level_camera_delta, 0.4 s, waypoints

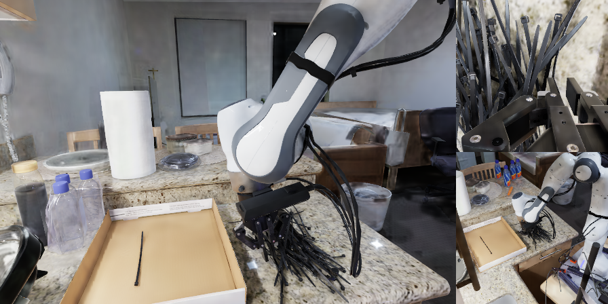R 84 362 491, 21 98 -2, -94 20 -28, 15. Camera 394, -1 24 97, 100 2 0

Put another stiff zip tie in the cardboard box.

R510512502504501499499
